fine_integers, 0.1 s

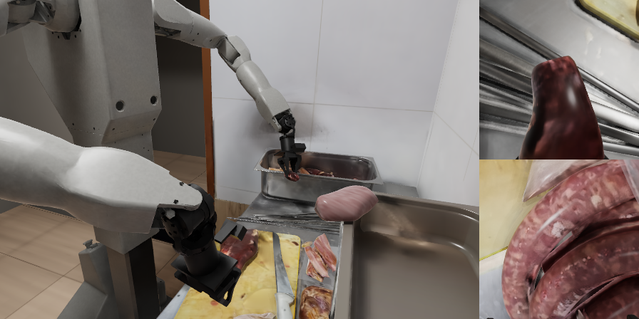R 559 -221 207, 3 26 -97, 100 -9 0, 60. L 436 455 182, 34 -41 -84, -66 -74 10, 32. Base. Head 7 63. Camera 835 -571 640, -50 80 -34, 85 53 0
55927,-22062,20737,-21829,-19897,-2889,6033,43608,45495,18166,26048,-9469,6909,3163,0,0,0,1231,11033

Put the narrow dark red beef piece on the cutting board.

55948,-22068,20747,-21833,-19903,-2897,6139,43408,44145,17439,26019,-9836,6589,2614,0,0,5,1231,11040
